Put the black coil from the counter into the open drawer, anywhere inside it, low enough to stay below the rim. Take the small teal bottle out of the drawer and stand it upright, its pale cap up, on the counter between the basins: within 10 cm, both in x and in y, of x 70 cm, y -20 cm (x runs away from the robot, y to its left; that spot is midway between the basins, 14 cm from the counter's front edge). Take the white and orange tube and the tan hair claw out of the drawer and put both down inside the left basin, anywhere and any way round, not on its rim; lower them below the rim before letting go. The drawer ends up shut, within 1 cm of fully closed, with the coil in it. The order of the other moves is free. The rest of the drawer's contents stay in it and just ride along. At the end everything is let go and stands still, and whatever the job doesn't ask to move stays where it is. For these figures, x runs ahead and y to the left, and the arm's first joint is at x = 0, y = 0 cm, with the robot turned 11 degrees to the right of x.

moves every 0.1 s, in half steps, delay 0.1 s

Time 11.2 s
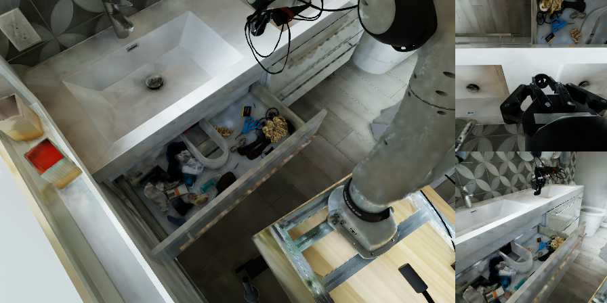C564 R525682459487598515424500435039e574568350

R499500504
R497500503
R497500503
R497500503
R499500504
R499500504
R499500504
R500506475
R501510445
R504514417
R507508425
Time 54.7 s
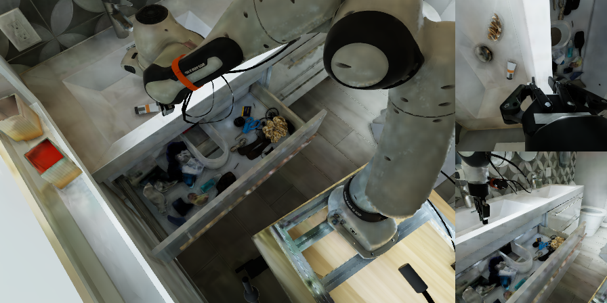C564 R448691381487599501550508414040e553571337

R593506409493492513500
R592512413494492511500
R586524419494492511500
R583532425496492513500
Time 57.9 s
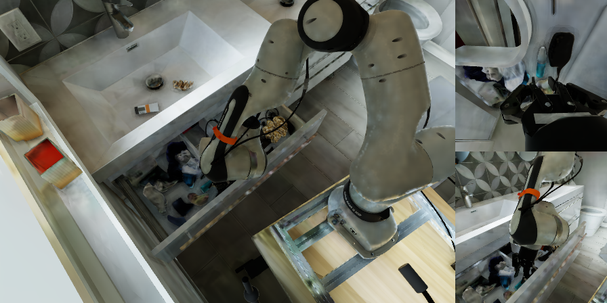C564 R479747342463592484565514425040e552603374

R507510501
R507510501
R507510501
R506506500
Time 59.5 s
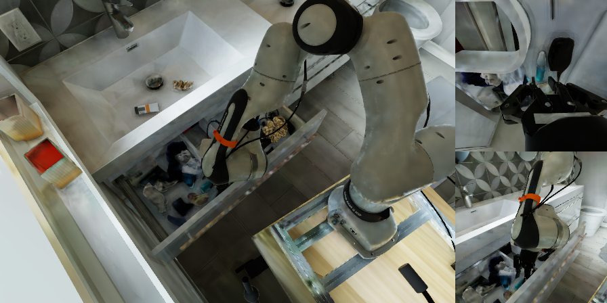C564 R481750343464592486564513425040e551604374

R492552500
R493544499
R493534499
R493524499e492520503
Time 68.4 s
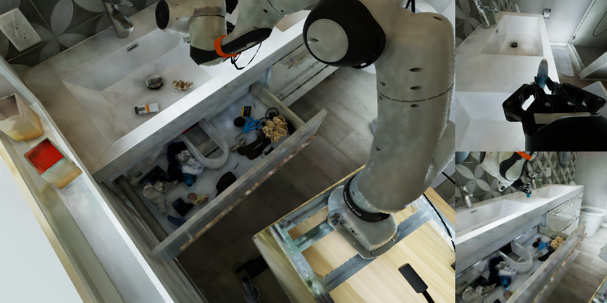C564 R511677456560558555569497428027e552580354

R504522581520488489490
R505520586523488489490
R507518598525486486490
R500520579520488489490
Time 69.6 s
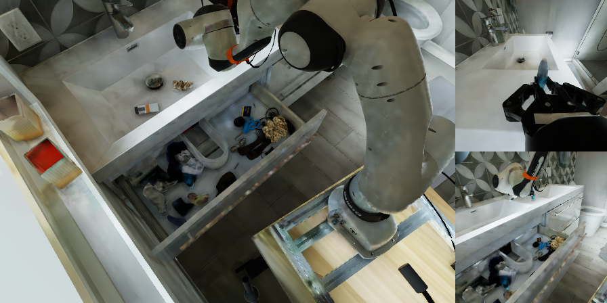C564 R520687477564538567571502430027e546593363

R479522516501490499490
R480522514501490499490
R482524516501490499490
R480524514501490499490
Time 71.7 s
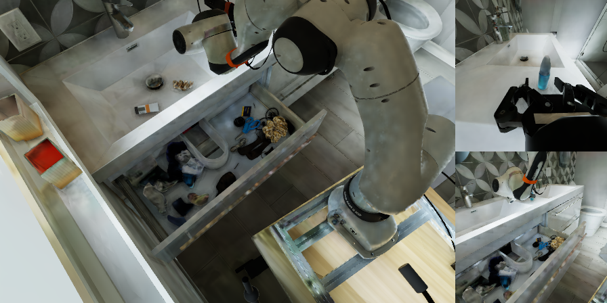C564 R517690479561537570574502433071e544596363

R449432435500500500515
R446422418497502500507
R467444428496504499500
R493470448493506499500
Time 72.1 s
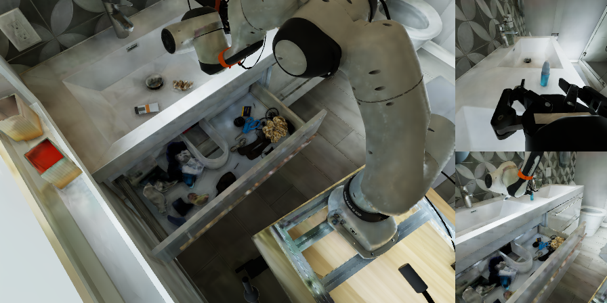C564 R507681474559536572576506435088e543593359

R513492467492506497500
R523506480492506497500
R523508483492506497500
R520506483492506497500
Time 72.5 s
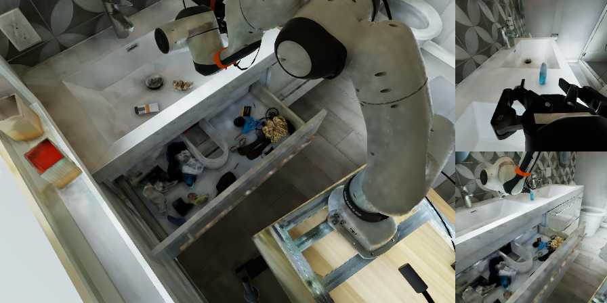C564 R506678471559536572576506435088e543590357

R514502486493504499500
R507500487
R503498492
R501498496
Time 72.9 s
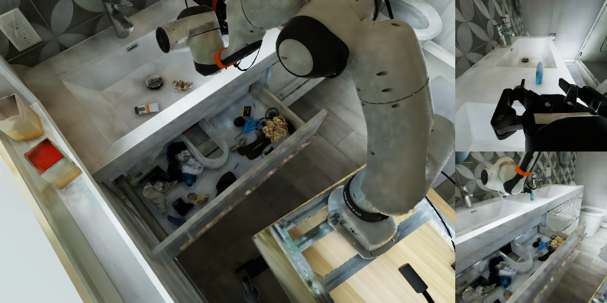C564 R508679469561537570574503433088e544590357

hold
hold
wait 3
R496502470506506506500
R493504442510512513500
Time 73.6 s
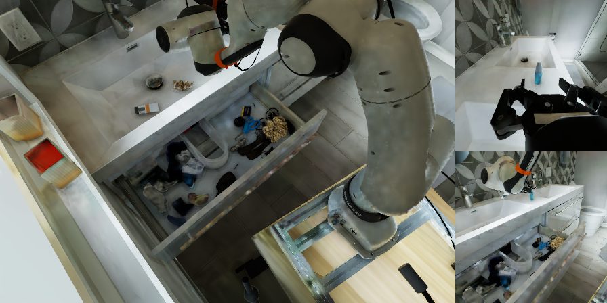C564 R508679468561538569574503433088e544589356

R491504415516518518500
R493500422516514516500
R494496418517516517460
R498496414518518518460
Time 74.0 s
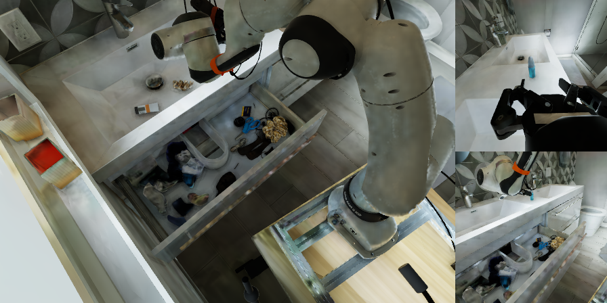C564 R506680458563539567569510428087e544587354

R500498407520522523460
R500496426518516518460
R498496422518516518460
R498496419520518520460
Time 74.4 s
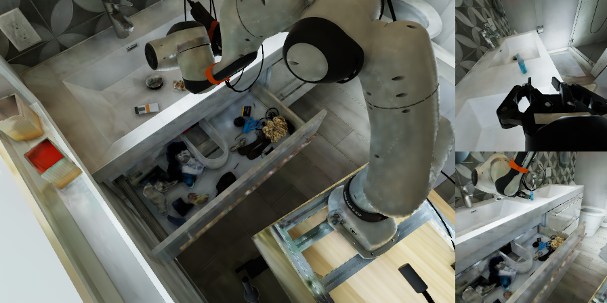C564 R505681446566541564561521424053e544584349

R500498409521522524460
R500496429518516518460
R500496426518518518469
R504498422520518520478
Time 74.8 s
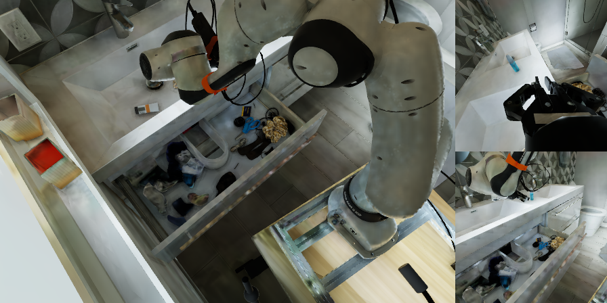C564 R505681434567542561552531421017e544581345

R503500412520522523487
R503498429518516518500
R505498426518516518500
R512502422520518520500
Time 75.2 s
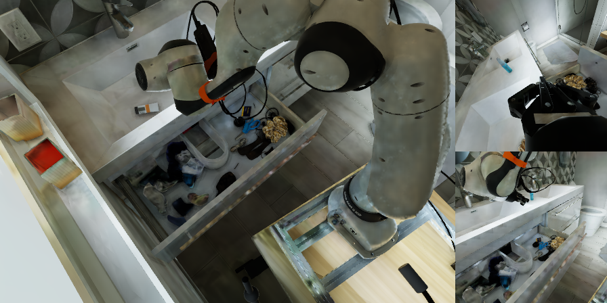C564 R504682422568545558542541419000e544579342

R517506412520520523500
R514502429518516518500
R518502428517516517500
R522504424518518518500
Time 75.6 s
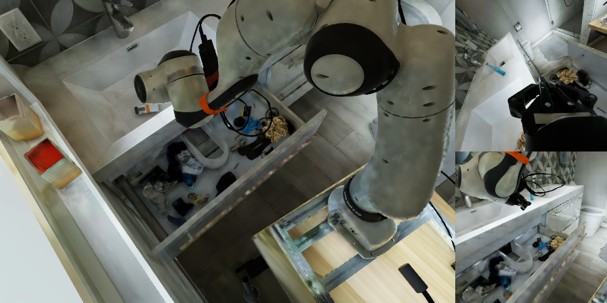C564 R506684410569547555531549419000e546576338

R527508416520520520500
R522506432517516517500
R525508432517514517500
R531510429517516517500
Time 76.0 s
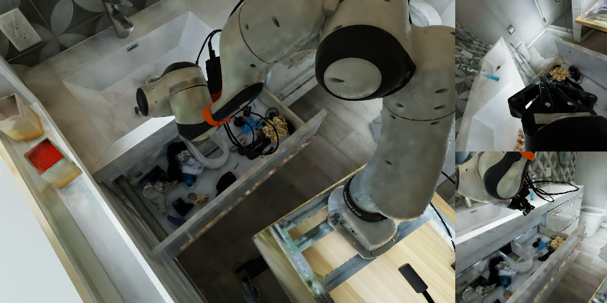C564 R509686398570549552521556420000e548573334

R535516422517516520500
R527512436514512517500
R525514435516512518500
R525518432516514521500
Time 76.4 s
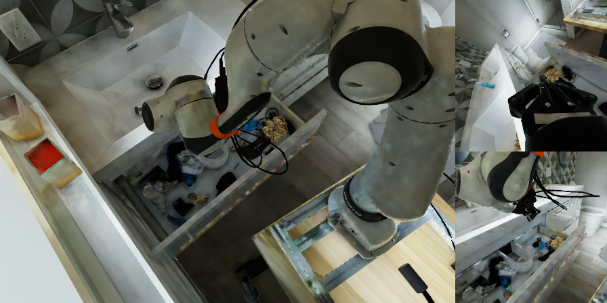C564 R514688387571550550512562422000e550571331

R528522424517516523500
R522518438514512520500
R524516436514512520500
R525518432514512523500
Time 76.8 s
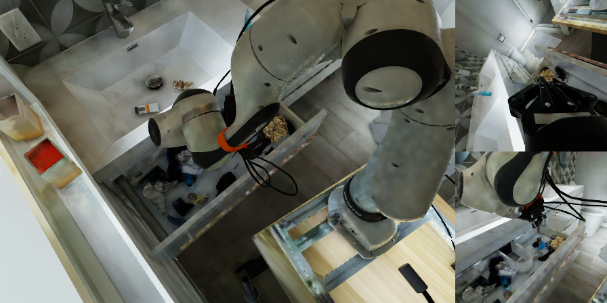C564 R519691376571551548503567426000e552569328

R528520424516514524500
R520516438513512521500
R521516436514512520500
R522518432514514523500
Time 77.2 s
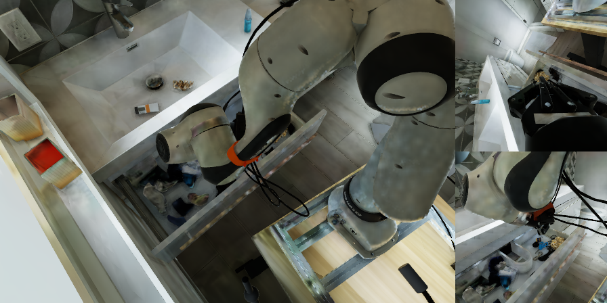C564 R523694365570554547493570429000e555566325

R527522422516516524500
R520518438513512521500
R520516435514512520500
R521518431513514521500
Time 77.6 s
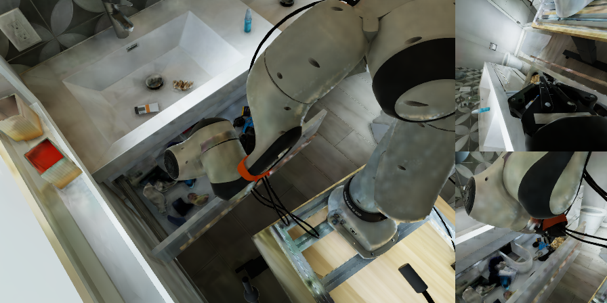C564 R528697354569556546484573434000e557565321

R524520422514516523500
R518516436513514521500
R518520436513514521500
R518526433514514523500
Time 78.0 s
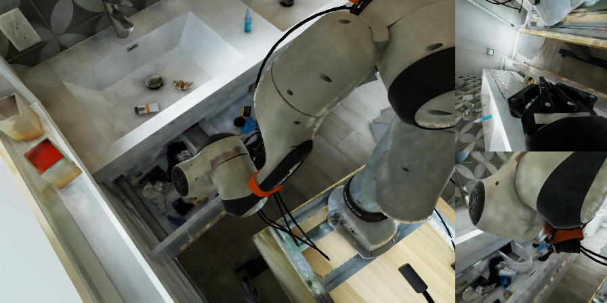C564 R533700343568558544475575440000e558564318

R521534425514516523500
R515528439511512520500
R508546458510510516500
R501566473509510514500
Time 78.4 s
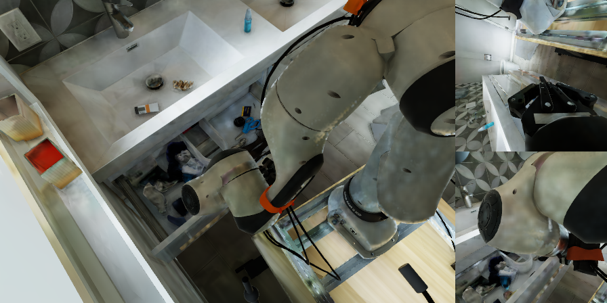C564 R537705334566561543466576445000e559564316

R497584480507510513500
R494578486507508510500
R489576500506504508500
R482570510506502506500
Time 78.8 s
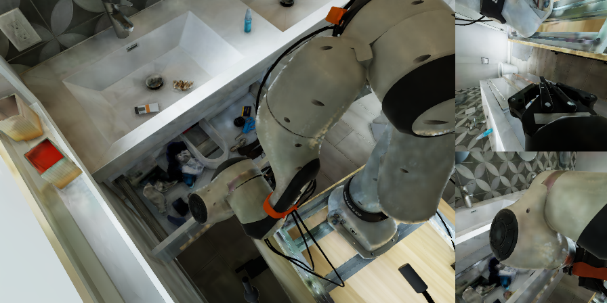C564 R539713330566563542460576448000e554566317

R476564516504500504500
R473558518
R472554517504500504500
R470548516504500504500
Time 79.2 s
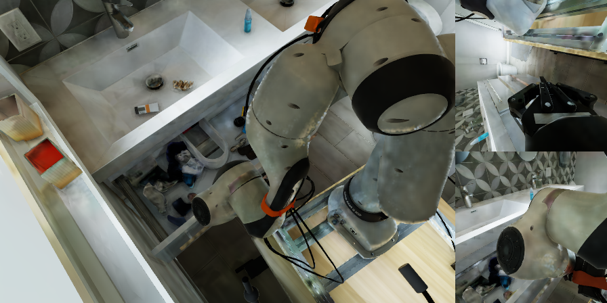C564 R540720330566563542460576449000e548570320

R472542514504500504500
R472538514506500506500
R472538514506500506500
R473538516506498506500
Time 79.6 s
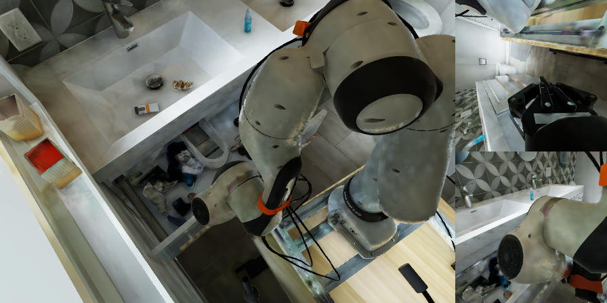C564 R540724331566563541459576449000e544572321

R475534514504498504500
R475528514504498504500
R475522511504500504500
R475520511506500506500
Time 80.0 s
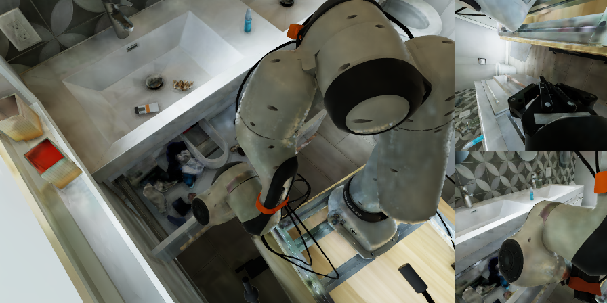C564 R540726331566563541460576449000e542574322

R475518511506498506500
R476518513506498506500
R480516509
R489512506
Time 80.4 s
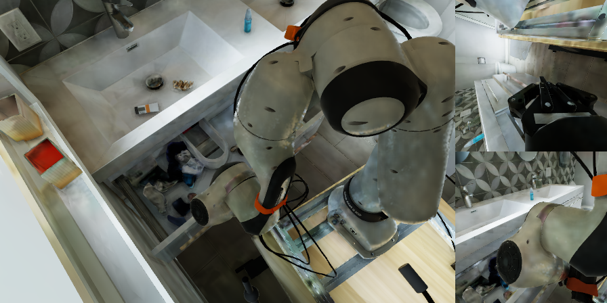C564 R538727332565564542459576449000e541575322

R494506503
hold
hold
hold
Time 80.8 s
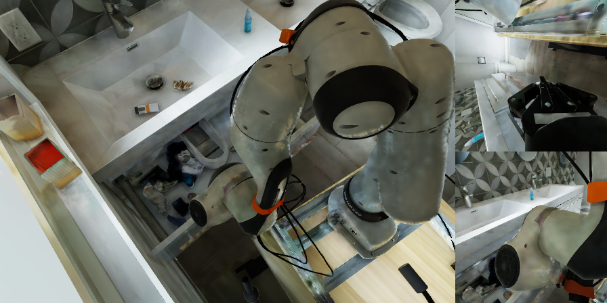C564 R536729333564563543458576450000e540576322

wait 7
R494496509
R486496517
R480496523
R476498530
R475498531
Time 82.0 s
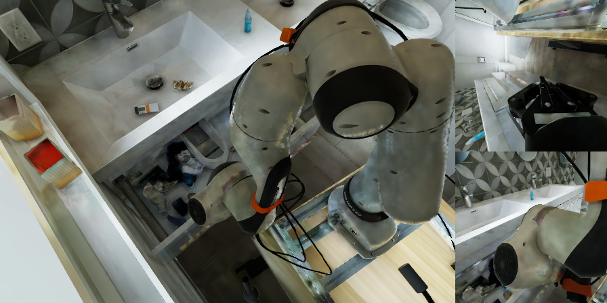C564 R535728334563564544457576451000e540576322

R476498533
R465500544
R452500560
R437500578497502503500
